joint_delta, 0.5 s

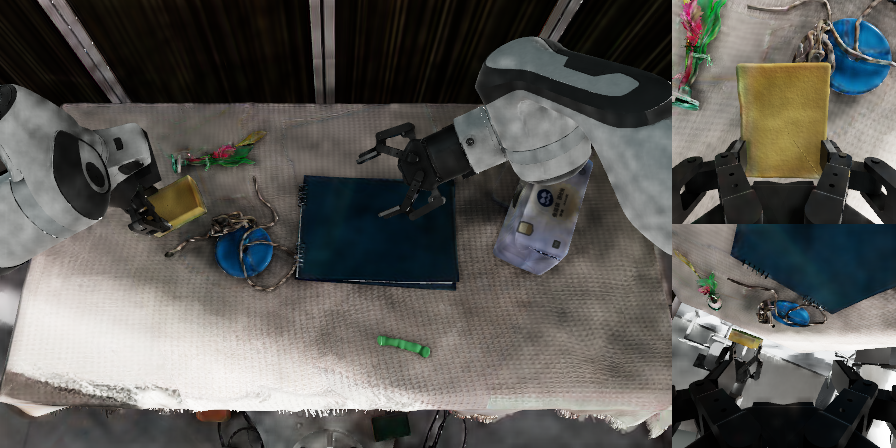R joints -24 33 30 -109 46 111 -19, 542 -28 163, -28 83 -48, -83 -46 -32, 85. L joints 28 12 -15 -137 -20 148 47, 497 337 94, 7 -22 -97, -88 -48 5, 58. Camera 201 4 851, 37 3 -93, 9 -100 1

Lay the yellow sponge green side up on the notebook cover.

R466494519452589476513499 L572477441497222367776460
